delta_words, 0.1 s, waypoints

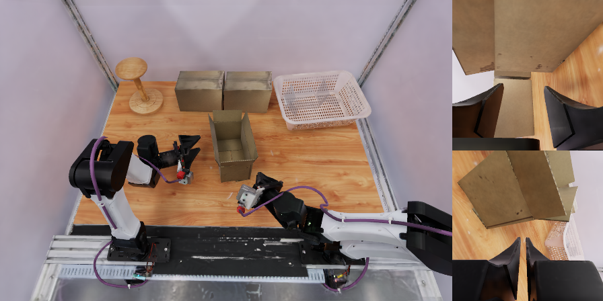R 96 727 329, -53 25 81, 34 -81 47, 9. L -119 765 476, 93 15 34, -6 97 -24, 60. Camera 859, -1 86 51, 100 2 0

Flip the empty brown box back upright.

R left 9 up 8 near 2 tipaway 5 ccw 14 tipright 3 close 1 L right 7 up 1 near 9 tipaway 4 cw 3 open 1
